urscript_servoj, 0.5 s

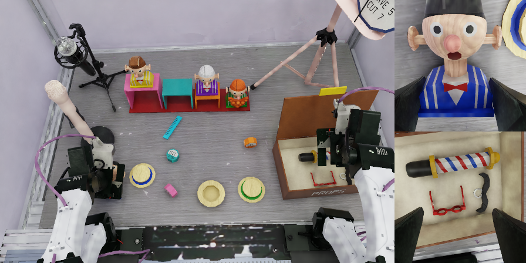R joints -10 48 42 -49 3 -10, 198 -357 139, 56 -15 -82, -6 -99 14, 83. L joints 11 44 19 -37 8 15, 158 321 29, 45 -5 -89, -11 -99 -1, 75. Camera -167 13 957, 49 3 -87, -2 -100 -4
servoj([-0.1786, 0.8345, 0.7343, -0.8556, 0.0491, -0.1826]) # right
rq_move(11) # right
servoj([0.1849, 0.7722, 0.3277, -0.6495, 0.1424, 0.2633]) # left
rq_move(35) # left

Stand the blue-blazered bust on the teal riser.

servoj([-0.2948, 0.8584, 0.5984, -0.7919, -0.0783, -0.3478]) # right
rq_move(13) # right
servoj([0.1965, 0.7749, 0.3181, -0.6112, 0.1633, 0.2653]) # left
rq_move(153) # left
